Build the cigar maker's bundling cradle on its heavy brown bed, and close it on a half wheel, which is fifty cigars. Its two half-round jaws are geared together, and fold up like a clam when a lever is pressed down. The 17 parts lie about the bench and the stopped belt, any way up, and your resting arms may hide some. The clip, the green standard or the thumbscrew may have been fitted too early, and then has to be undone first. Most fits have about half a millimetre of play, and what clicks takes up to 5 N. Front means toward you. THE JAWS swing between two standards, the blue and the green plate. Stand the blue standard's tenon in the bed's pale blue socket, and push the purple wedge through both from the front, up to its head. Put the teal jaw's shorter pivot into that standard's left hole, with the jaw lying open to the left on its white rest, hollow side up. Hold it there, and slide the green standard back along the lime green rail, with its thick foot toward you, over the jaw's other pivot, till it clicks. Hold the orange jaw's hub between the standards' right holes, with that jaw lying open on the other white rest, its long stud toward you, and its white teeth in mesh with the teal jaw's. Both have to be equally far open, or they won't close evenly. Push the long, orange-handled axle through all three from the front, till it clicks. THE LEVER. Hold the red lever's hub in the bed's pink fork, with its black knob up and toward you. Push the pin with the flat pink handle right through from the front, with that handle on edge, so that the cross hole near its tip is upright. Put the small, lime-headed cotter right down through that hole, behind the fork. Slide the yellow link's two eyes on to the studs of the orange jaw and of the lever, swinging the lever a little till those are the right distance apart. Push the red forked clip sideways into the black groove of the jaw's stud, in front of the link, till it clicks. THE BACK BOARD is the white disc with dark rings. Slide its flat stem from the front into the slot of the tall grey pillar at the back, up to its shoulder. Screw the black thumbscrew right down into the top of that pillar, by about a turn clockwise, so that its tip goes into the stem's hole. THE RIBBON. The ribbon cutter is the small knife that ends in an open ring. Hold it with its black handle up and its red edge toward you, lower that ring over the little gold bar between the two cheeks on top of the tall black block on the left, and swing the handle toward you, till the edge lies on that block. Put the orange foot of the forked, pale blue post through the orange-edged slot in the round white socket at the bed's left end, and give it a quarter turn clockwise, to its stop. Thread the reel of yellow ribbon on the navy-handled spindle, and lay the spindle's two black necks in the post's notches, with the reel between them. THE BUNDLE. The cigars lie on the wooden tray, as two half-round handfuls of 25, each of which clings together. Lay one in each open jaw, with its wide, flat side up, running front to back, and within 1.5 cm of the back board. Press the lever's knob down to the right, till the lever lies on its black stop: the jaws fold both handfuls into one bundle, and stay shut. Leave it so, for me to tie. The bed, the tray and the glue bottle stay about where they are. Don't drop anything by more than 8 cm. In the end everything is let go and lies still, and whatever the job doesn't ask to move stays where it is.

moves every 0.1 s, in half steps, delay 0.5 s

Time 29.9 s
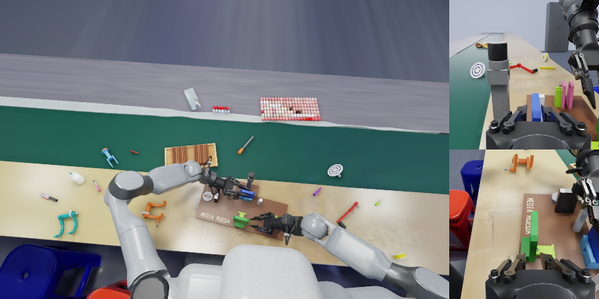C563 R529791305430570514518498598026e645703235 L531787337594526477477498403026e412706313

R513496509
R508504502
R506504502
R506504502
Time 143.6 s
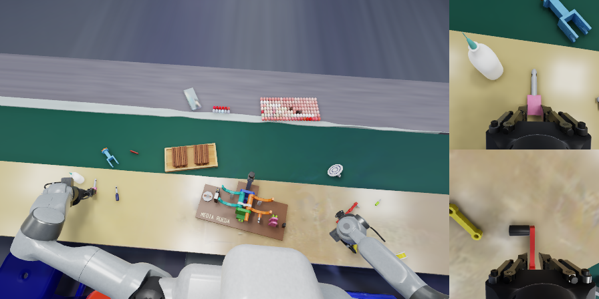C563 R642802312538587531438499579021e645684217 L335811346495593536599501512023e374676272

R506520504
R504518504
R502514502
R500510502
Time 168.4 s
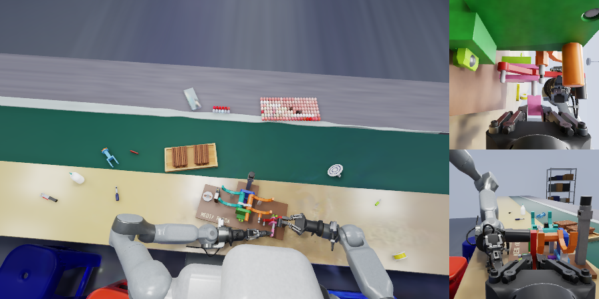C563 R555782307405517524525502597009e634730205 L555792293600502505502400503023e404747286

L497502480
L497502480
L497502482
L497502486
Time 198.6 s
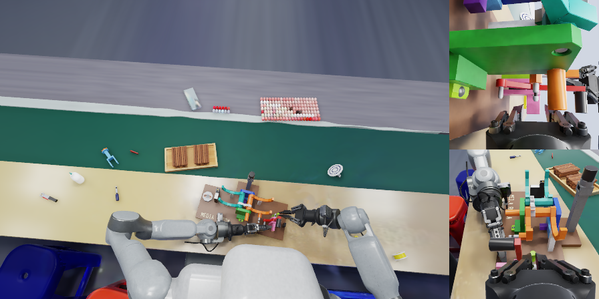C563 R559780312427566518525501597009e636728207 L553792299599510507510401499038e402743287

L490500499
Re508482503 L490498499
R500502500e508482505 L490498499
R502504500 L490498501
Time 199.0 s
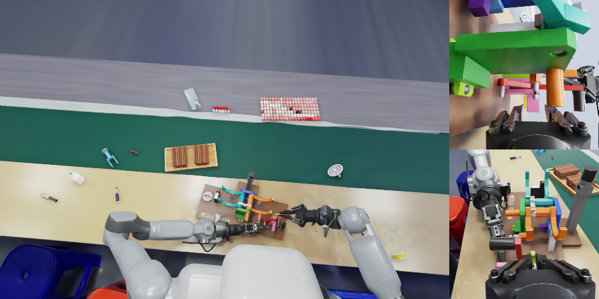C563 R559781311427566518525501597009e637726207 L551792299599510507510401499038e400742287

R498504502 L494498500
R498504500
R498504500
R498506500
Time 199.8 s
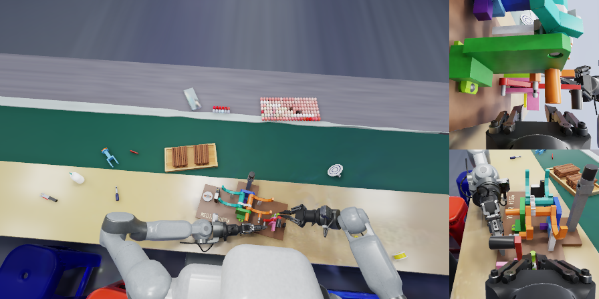C563 R559781312427565518525501597009e638724208 L548792299599510507510401499038e398741286

R500506500
R502504500
hold
hold
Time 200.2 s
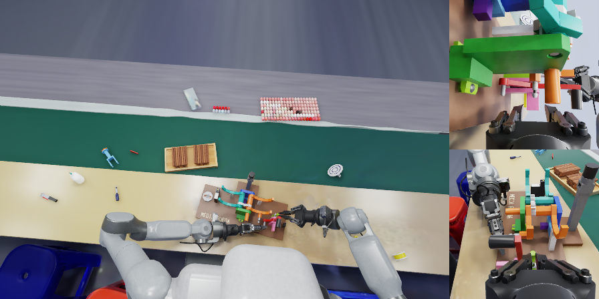C563 R559782311426565518525501597009e638724208 L548791299599510507510401499038e398741286

hold
hold
hold
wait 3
R496500504495500490492
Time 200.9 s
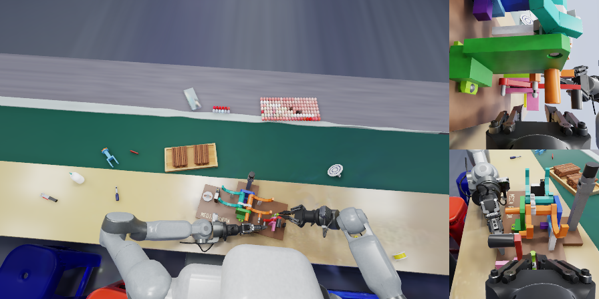C563 R559783312426565518525501597009e638724208 L548791299599510507510401499038e398741286

R492500506493500478492
R492498504497498484492
R498500502500496494492
R498504502
R498504502
R500504502
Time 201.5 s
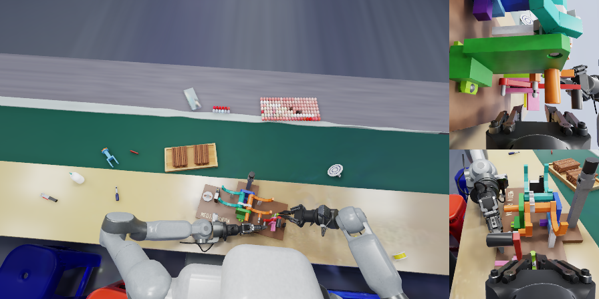C563 R559784312430569517526503596009e639722210 L548791299599510507510401499038e398741286

R500506502
R500506502
R500508502
R500510502
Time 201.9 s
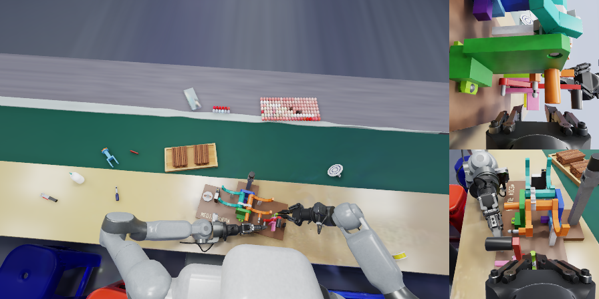C563 R558784312433573515524502597009e641718214 L548791299599510507510401499038e398741286

R502514500
R504516500
R504520500
R504522500
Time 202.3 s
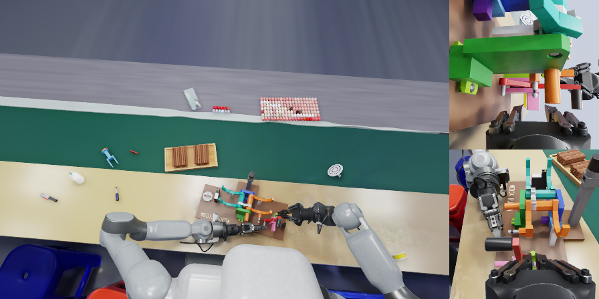C563 R558784312433572515524502597009e641718214 L548791299599510507510401499038e398741286

R506526500
R508524500
R510522499496506498492
R512522497496506498492
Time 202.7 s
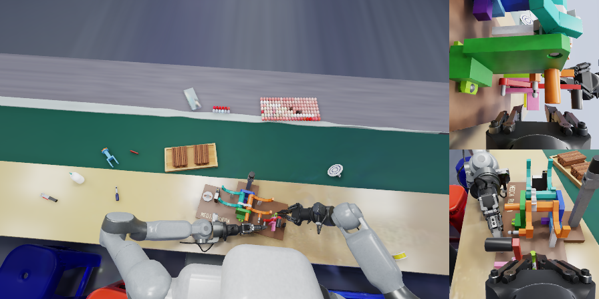C563 R557784312432572515523501597009e641719214 L548791299599510507510401499038e398741286

R512522497498504498492
R512522497
R512522497496504496492
R514522497496504496492
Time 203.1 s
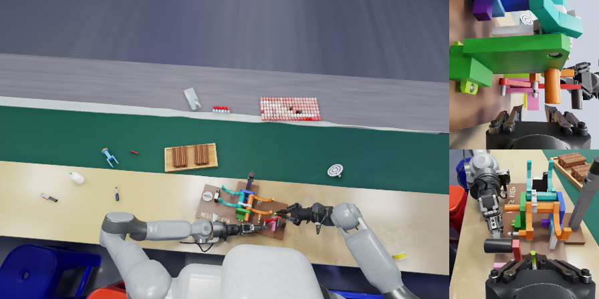C563 R556784313432571515523501597009e641719214 L548791299599510507510401499038e398741286

R514522497496504496492
R514522497496504496492
R514522497496504496492
R514522497496504496492
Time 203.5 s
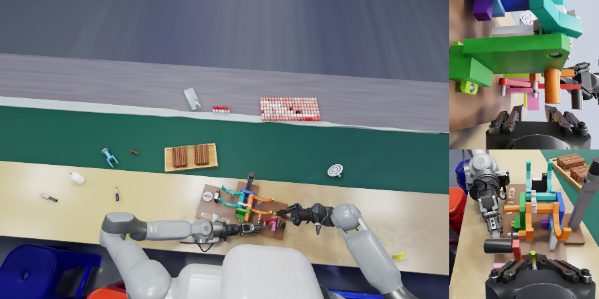C563 R556784313431571516523501597009e641719213 L548791299599510507510401499038e398741286

R514522497496504496492
R514522497496504496492
R512516497498504500492
R512510497498504504492
R510506497498502508492
R508502500498502508492
R510504499498502506492
R512508497
R510510499
R504512502
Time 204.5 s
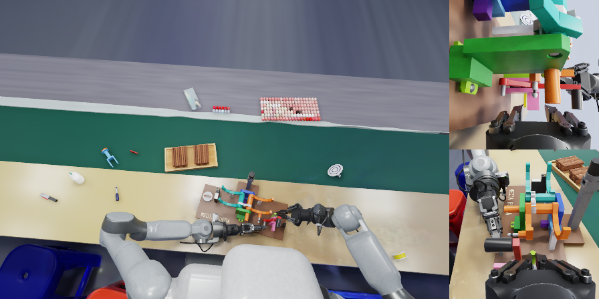C563 R556784313429569517524501597009e640720212 L548791299599510507510401499038e398741286

R504516502
R506518500
R504516500
R504514502
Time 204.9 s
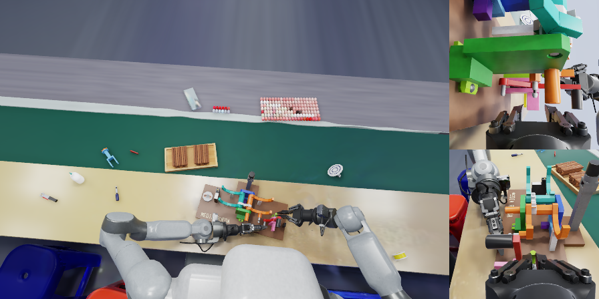C563 R557784312427566517523501597009e639722211 L548791299599510507510401499038e398741286

R504510500
R504506502
R504506502
R504506500
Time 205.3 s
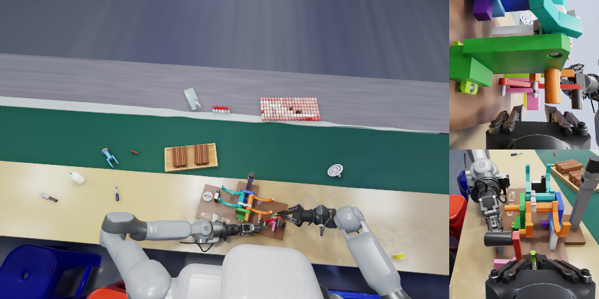C563 R557786312427566517524502597009e639722211 L548791299599510507510401499038e398741286

R504506500
R504504500
R504504500
R504504500
R504504500
R504504500
R504504500
R504504500
R504504500
R504504500
R504504500
R502502500500502498514
R500500500500502498508
R496496500500500500505
R492492498
R492492498
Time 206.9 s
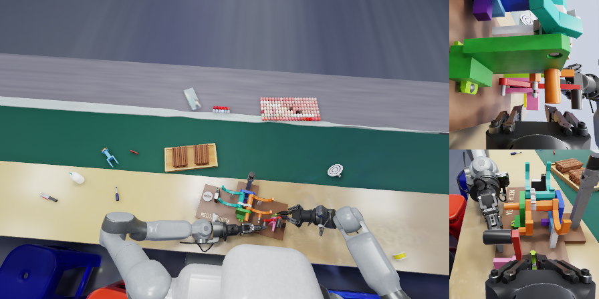C563 R557787312427566517524502597009e639723211 L548791299599510507510401499038e398741286

R492492498
R492492498
R492494498
R494494500
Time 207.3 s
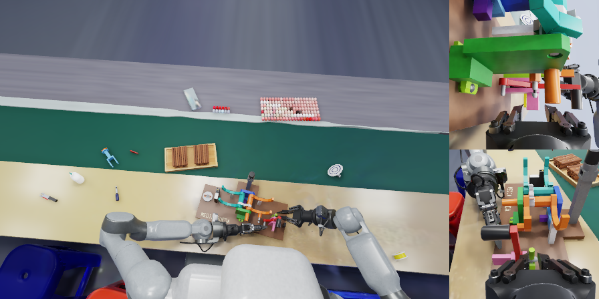C563 R559788312428567517526502597017e639722211 L548791299599510507510401499038e398741286

R498496500
hold
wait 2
R506486498e500498494
R520456495e501488484
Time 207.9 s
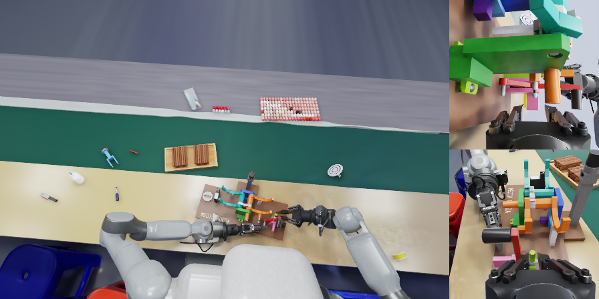C563 R558788312428567517525502597017e639722211 L548791299599510507510401499038e398741286

R532434492e501480476
R530444492e501480480
R516474495e501490488
R504496496
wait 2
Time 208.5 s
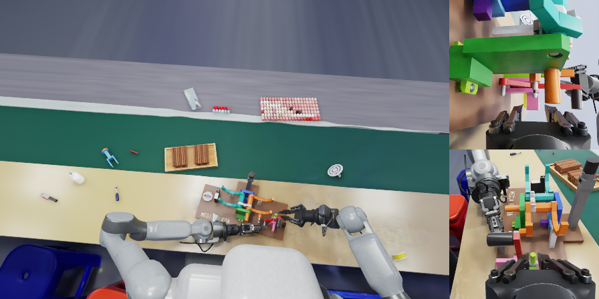C563 R560782311427567517525503597017e639721209 L548791299599510507510401499038e398741286

hold
R502502506500504502500e496506494
R505502518502516508500e489516479
R514504537505534516500e475530453
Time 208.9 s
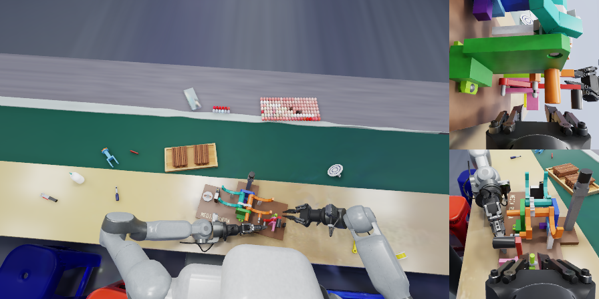C563 R563777311428567517525502597017e639719207 L548791299599510507510401499038e398741286

R533512546503550520500e460540428
R563522544501566522500e442544409
R602532536499578520500e427540388
R645550509495588516500e410528377
R681564475491594513500e398512372
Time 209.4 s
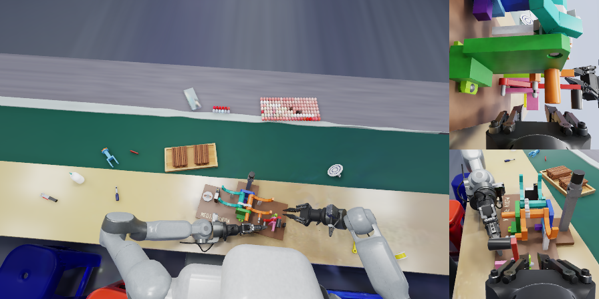C563 R564776314427564524532501595017e637721204 L548791299599510507510401499038e398741286

R706578427484596507500e388496373
R719582382480594499500e382480381
R713576345478588495500e383466395
R689562322476580493500e392456410
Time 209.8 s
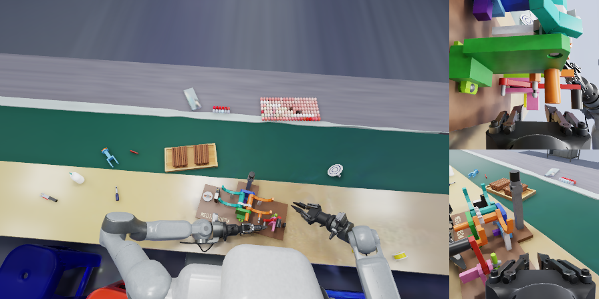C563 R580780324440555558572506569017e626728187 L548791299599510507510401499038e398741286

R655546320477566491500e405456430
R611528349481548491500e425462451
R564516400488530495500e452476471
R523504458496512498500e479488487
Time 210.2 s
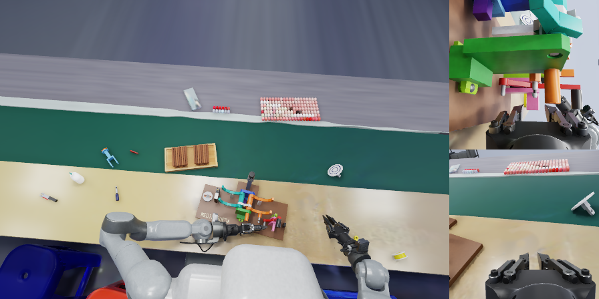C563 R622794310485561578599512510017e606727164 L548791299599510507510401499038e398741286

R505500490
hold
hold
hold
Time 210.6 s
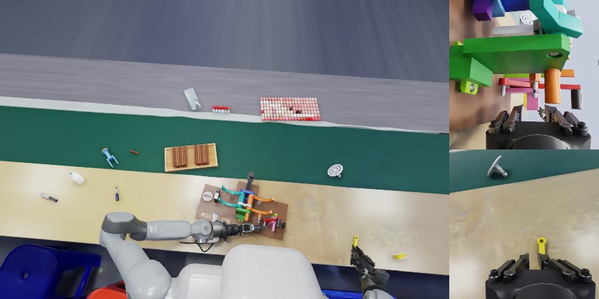C563 R650803279520571568595504468017e590720152 L548791299599510507510401499038e398741286

R505514512500502498505
R507524520498500496505
R506526526e537504518
R505514518e535490512
R501514514
R503516512
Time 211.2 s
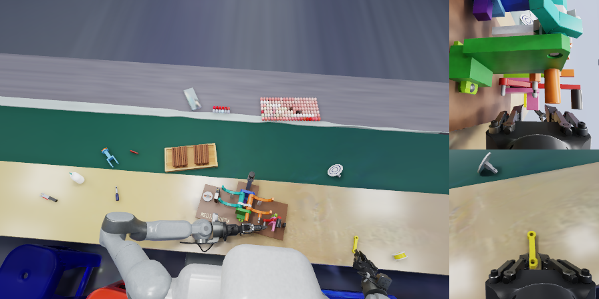C563 R652803276522571566594503465017e589719151 L548791299599510507510401499038e398741286

R503516512
R503512512e525490509
R503510510e527486508
R500510506
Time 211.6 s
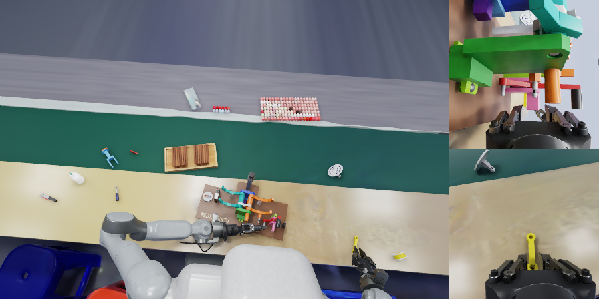C563 R654807280523571566594502465021e594720153 L548791299599510507510401499038e398741286

R500510504
R502510506
R502510508
R500506506e516492505
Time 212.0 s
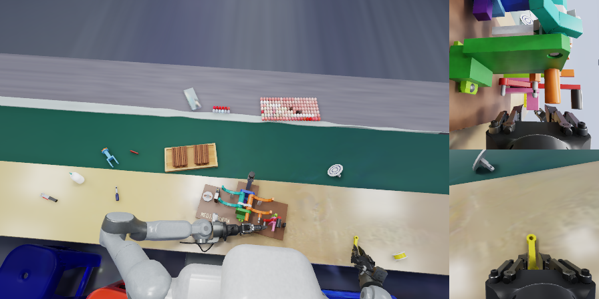C563 R654809282523571566594502465021e596720155 L548791299599510507510401499038e398741286

R500502504e512490503
hold
hold
hold
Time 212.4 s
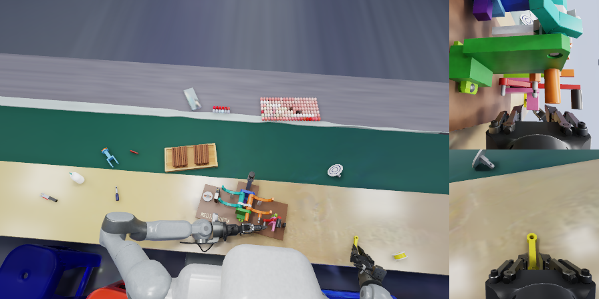C563 R655810283523572566594502465021e599720156 L548791299599510507510401499038e398741286

hold
R498502498500500500479
R500502498500500500479
R500502500500500500487
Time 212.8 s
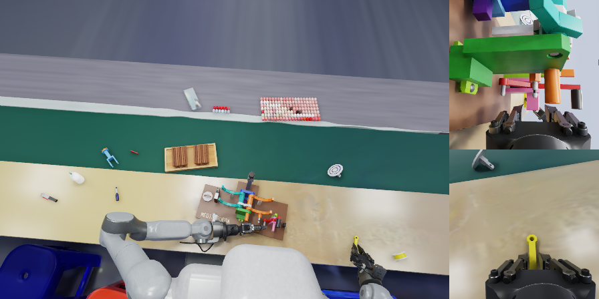C563 R655810284523571566594502465021e600719156 L548791299599510507510401499038e398741286

R500500500500500500491
R500500500500500500491
R500500500500500500491
hold
hold
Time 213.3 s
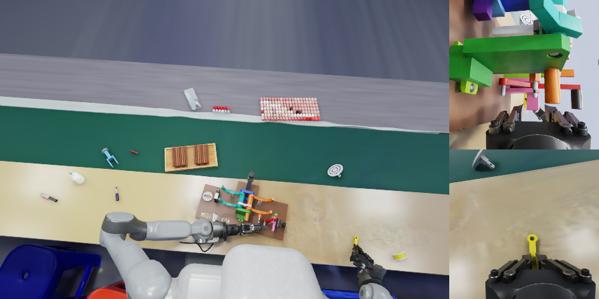C563 R655811284523571566594502465010e600719156 L548791299599510507510401499038e398741286

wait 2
R497490516504498498491e500506502
R488456561516486493491e502516508
R469406620533470484491e505532516
R446354664549456475491e510548525
R413314680558444466491e512560535
R378288670561434456491e515566543
R344282640561426446491e517570553
R324296599556422438491e518570559
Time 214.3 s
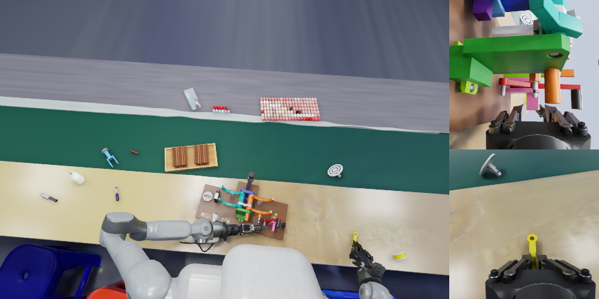C563 R653806291521566572596501472010e601721158 L548791299599510507510401499038e398741286

R321332555548422431491e518568565
R337376522541430425491e518562567
R366422500535440424491e516554565
R399462488528450426491e514544559
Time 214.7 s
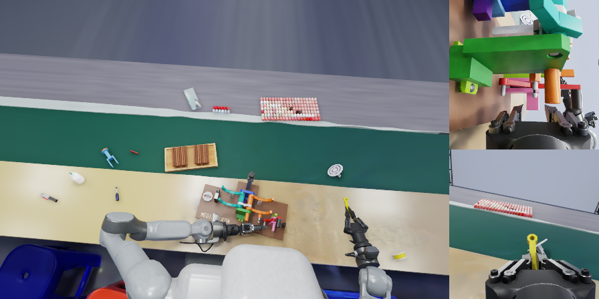C563 R631769323496530595597478511010e603732164 L548791299599510507510401499038e398741286

R435486488520462435491e513534553
R465496492513474449491e511524541
R486496497508486469491e508514528
R496494502505496486491e503506512
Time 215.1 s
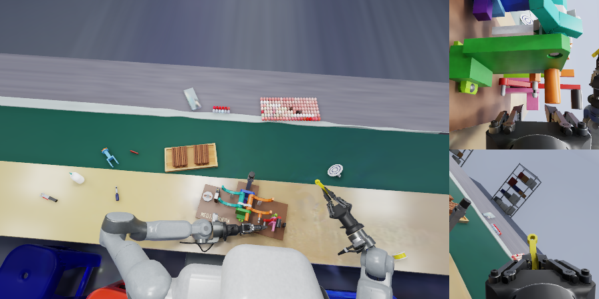C563 R596742331454514588558429541010e606744176 L548791299599510507510401499038e398741286

R498496502
R498496500
hold
hold
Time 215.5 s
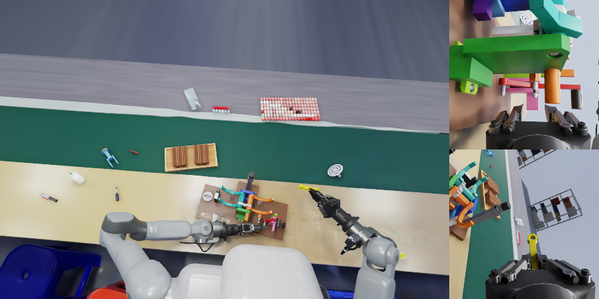C563 R583741328441526576514410541010e608750184 L548791299599510507510401499038e398741286

hold
hold
hold
hold
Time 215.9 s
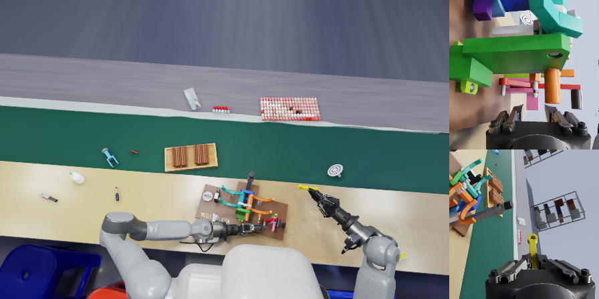C563 R583741328441527576510409540010e608751186 L548791299599510507510401499038e397740285

hold
L488496499e490492497
L458482495e463470484
L419460487500502502500e432442466
L394438476e411418447
L390416469e405404430
L399406460e415400419
L417406459498500498500e431406418
L442420464e452424429
L468446474e473454454
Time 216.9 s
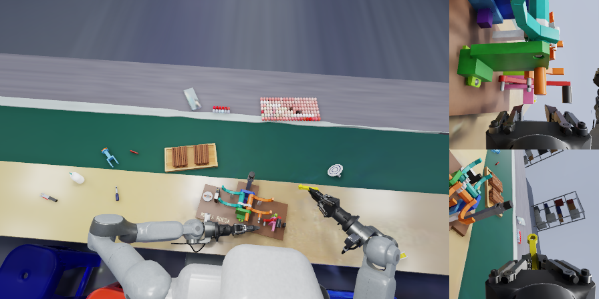C563 R583740328441527576510409540010e608751186 L537787298599511507511401499038e389733281

L489476489e491482481
L498494496
hold
hold
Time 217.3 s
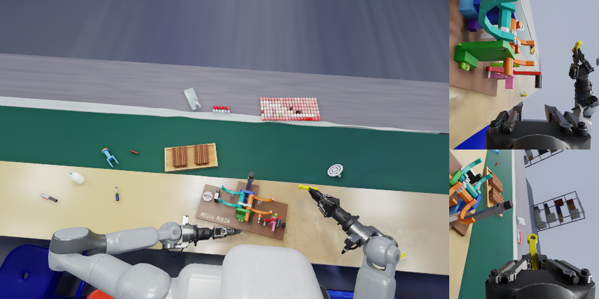C563 R583740328441527576510409540010e608751186 L517770291599511507511401500038e373715266

hold
L504500504e502504504
L517506511500502502500e507514514
L533512522500502506500e516530525
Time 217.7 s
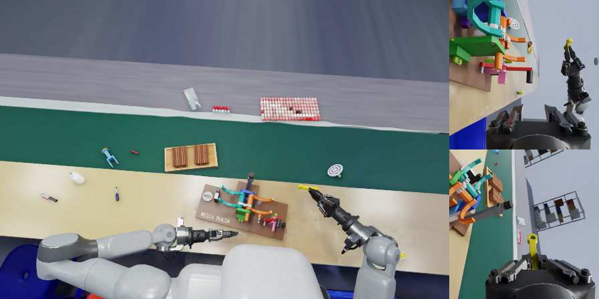C563 R583740328441527576510409540010e608751186 L514765289599511507511401500038e370710261

L550514533502502508500e522544535
L567510542502502508500e533558542
L581506549500502506500e543570545
L592496554498502506500e553582547
L598484560496500506500e565590542
L602468566496496502500e574594535
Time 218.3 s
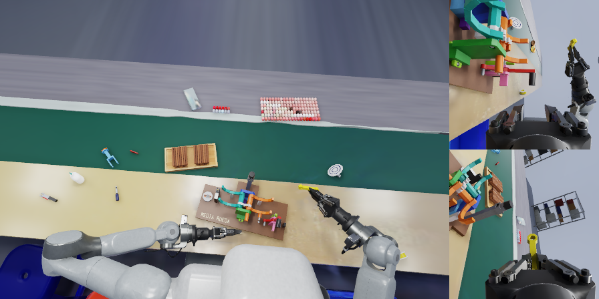C563 R583740328441527576510409540010e608751186 L519767291599514505514401500038e373714265

L600454566492494500500e584598527
L594444564488494499500e593600516
L584434563486494495500e601596506
L570432562482492493500e604590496
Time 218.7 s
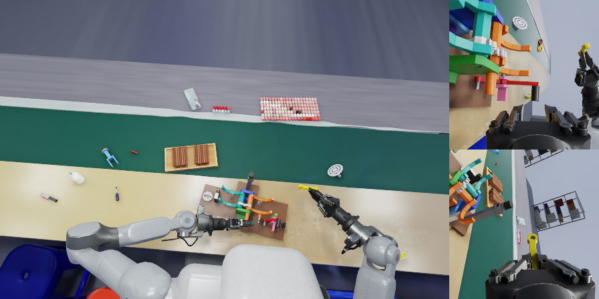C563 R583740328441527576510409540010e608751186 L536768301598520503520402500038e382728273

L554432559478492493500e605582485
L539434554475494491500e603574480
L525440549475496491500e599562474
L513452541477496491500e590552470
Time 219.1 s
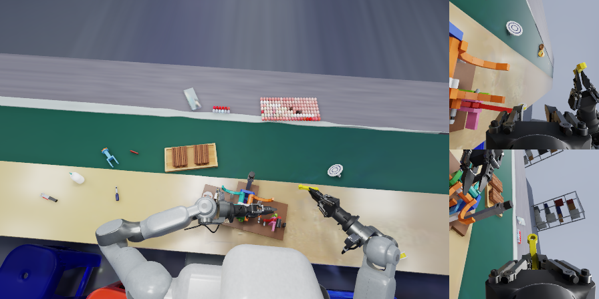C563 R583740328441527576510409540010e608751186 L556759313598521505521403508038e399748278

L504460536479496491500e578540469
L500474528481498491500e564530472
L497482520488498493500e547520479
L497492512492498497500e527512486
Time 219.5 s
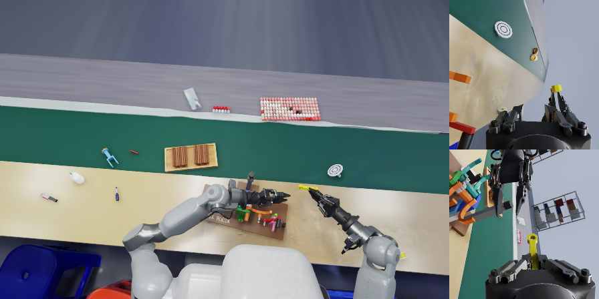C563 R583740328441527576510409540010e608751186 L566747321598519505517404521038e418763276

L498496504e512504495
hold
hold
hold
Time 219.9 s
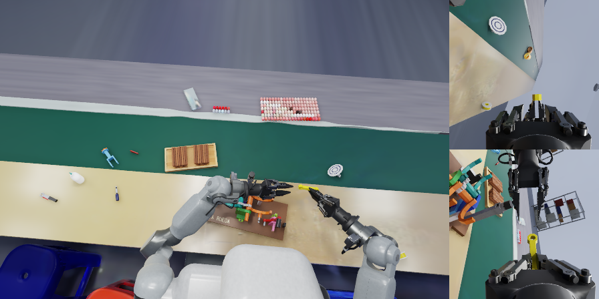C563 R583740328441527576510409540010e608751186 L567739328599513504511407536038e434771271

hold
L510502501500500500495
L518502503500500500495
L520502501
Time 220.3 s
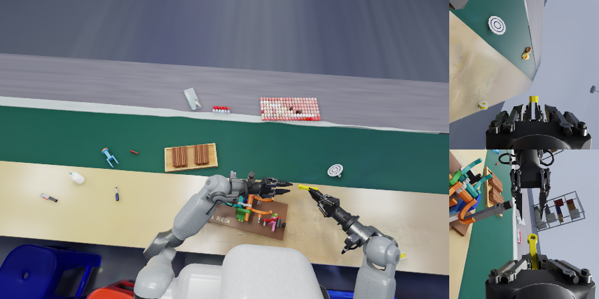C563 R583740328441527576510409540010e608751186 L567738329599512504510408538038e437773269

L518500501e489488521
L516502501e484486525
L514504499
L512504499
L510500499
L510500501
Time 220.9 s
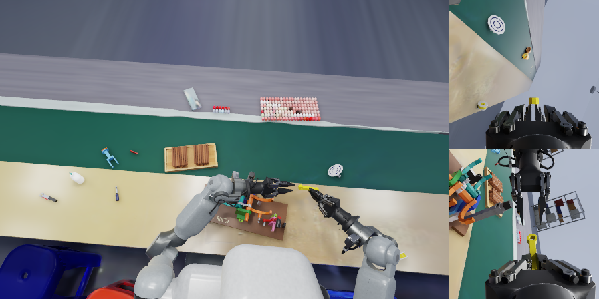C563 R583740328441527576510409540010e608751186 L570739330599512504509408539034e439773270

L512500499e491490517
L512502499e489490517
L510504499
L512502499
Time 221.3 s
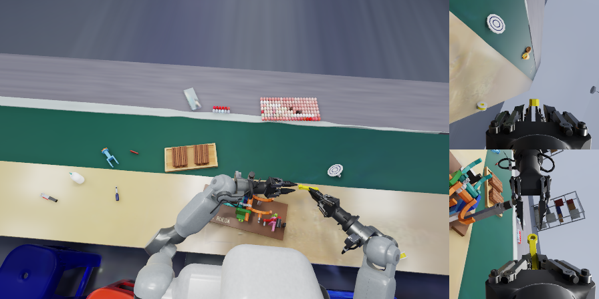C563 R583740328441527576510409540010e608751186 L572739330599512504510408539034e438771273

L512500501
L510502499
L510502501e495494512
L510502499e495492514
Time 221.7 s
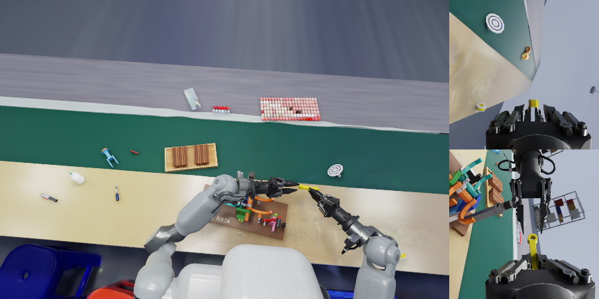C563 R583740328441527576510409540010e608751186 L574739330599512504510408539034e437770275

L510502499
L506502500
hold
hold
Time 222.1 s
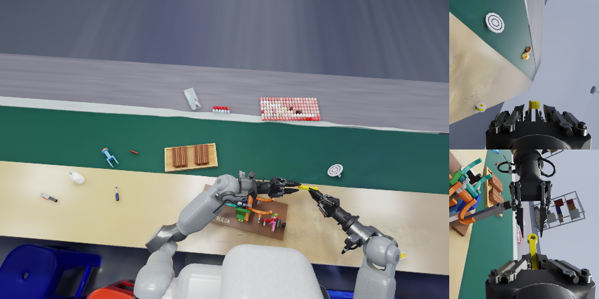C563 R583740328441527576510409540010e608751186 L576739330599512504510408539034e439770276

hold
hold
L502500500498500500466
L500500500498500500466
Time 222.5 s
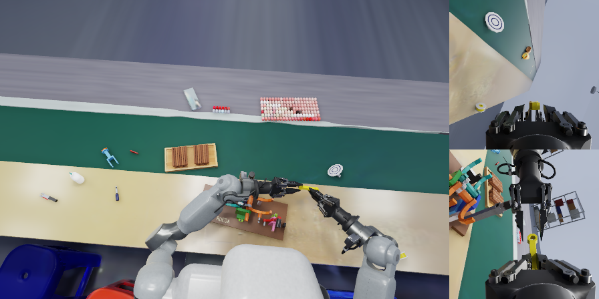C563 R583740328441527576510409540010e608751186 L577740330599512504510408539034e438769277

L500500500500500498477
L500500500500500500483
L500500498500500500483
L500500500500500500483
hold
